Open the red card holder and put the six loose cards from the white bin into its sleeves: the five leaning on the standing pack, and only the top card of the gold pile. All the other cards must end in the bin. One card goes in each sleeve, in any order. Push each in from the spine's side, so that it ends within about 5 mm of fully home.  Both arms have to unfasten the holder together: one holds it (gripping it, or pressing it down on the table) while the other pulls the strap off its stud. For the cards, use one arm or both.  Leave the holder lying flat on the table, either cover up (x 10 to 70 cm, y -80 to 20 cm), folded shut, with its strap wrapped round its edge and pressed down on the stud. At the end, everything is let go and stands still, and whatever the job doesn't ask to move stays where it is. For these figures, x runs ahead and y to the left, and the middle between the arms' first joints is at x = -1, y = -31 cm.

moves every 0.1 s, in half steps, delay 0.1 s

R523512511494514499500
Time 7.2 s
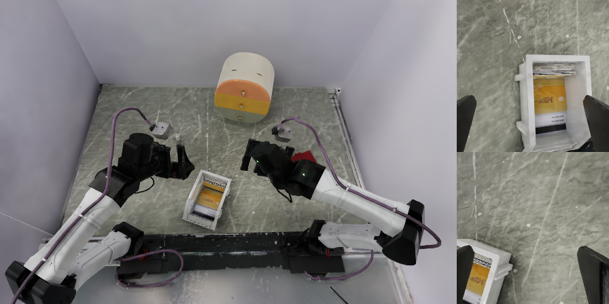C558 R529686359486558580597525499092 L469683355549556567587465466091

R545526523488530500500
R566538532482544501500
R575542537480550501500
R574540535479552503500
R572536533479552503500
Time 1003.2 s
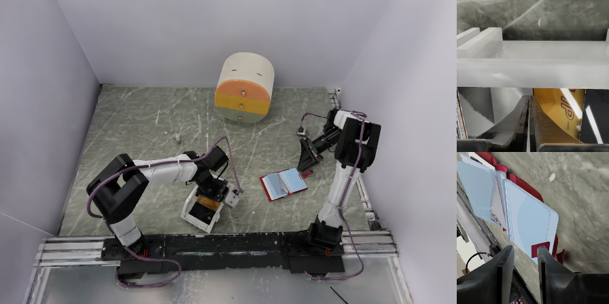C558 R576726371426561471557579522023 L495731340539590482452504412000

L504498501
L504498503
L504498503
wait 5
L503498505489500505500
L503498505478500511500
L503500505478502511500
L496512499482502512500
L481518489488502510500
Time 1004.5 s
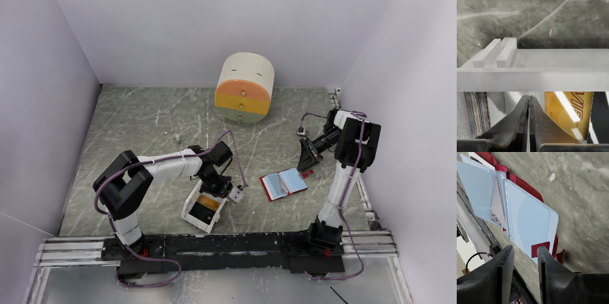C558 R576726371426561471557579522023 L498729341539589478452499412000

L483516491491502509500
L488514496495502505500
L490514499495502505500
L492512501
L494510501
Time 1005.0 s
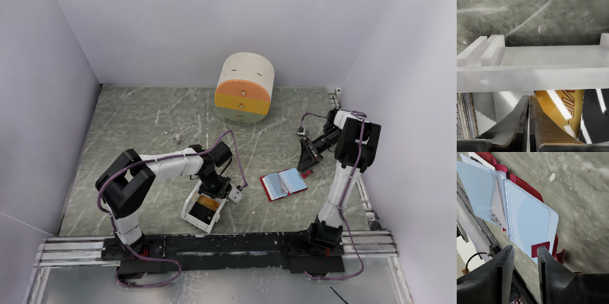C558 R576726371426561471557579522023 L496730339536590474452494412000

L498504502
L501498504
L504498503
L504498503
hold
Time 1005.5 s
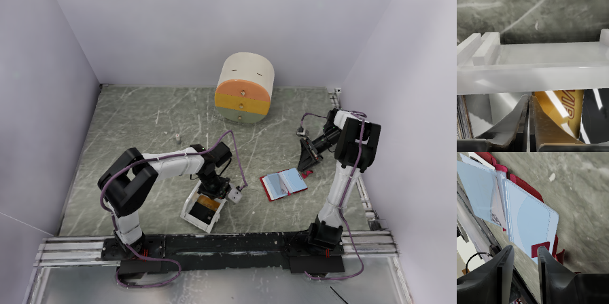C558 R576726371426561471557579522023 L496731339535590473452492413000

hold
L502500500500500500514
L502500500500500500507
L500500500500500500506
hold
hold
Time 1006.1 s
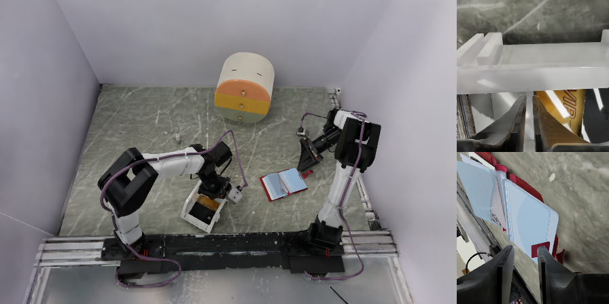C558 R576726371426561471557579522023 L496731340535590473452493413005

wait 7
L500500500500500500508
L500500500500500500508
L500500500500500500506
hold
hold
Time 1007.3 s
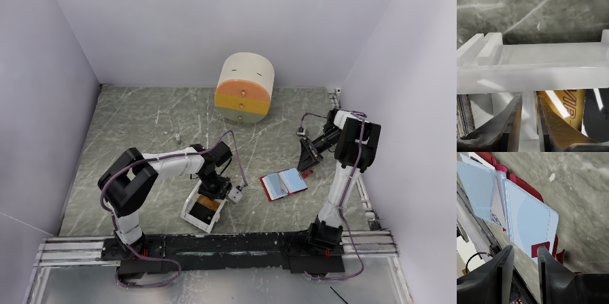C558 R576726371426561471557579522023 L496731340535590473452493413012

hold
L500500500500500500505
L500500500500500500505
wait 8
L500500500500500500493
L500500500500500500493
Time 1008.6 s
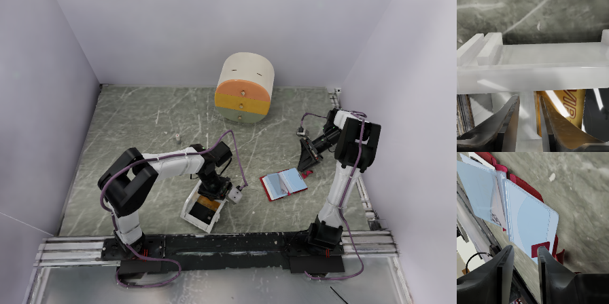C558 R576726371426561471557579522023 L496731340535590473452493413015

L500500500500500500494
hold
hold
hold
L500500500500500500491
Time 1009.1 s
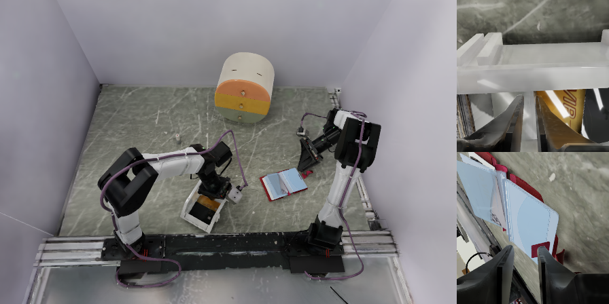C558 R576726371426561471557579522023 L496731340535590473452493413009

L500500500500500500490
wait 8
L500502500
L500502500496500501500
hold
hold
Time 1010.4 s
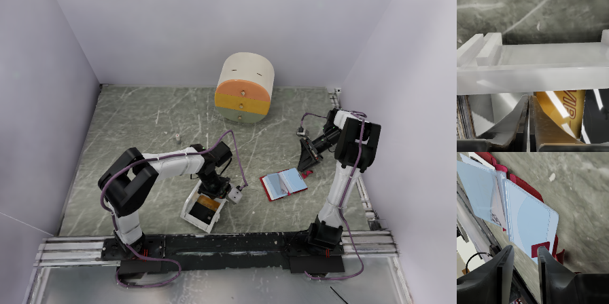C558 R576726371426561471557579522023 L496731339534590472452491413000

hold
L500496502
L500496502
hold
hold
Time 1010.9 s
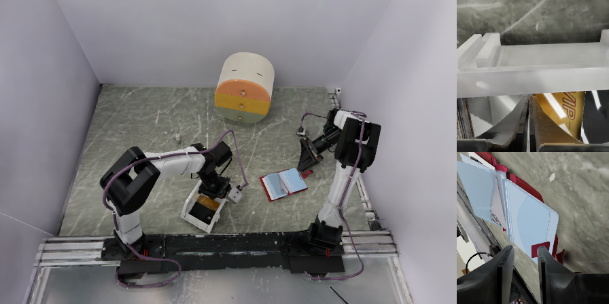C558 R576726371426561471557579522023 L496731339534590471452491413000

hold
hold
L502500500502500500514
L502500500502500500507
L502500500502500500506
hold
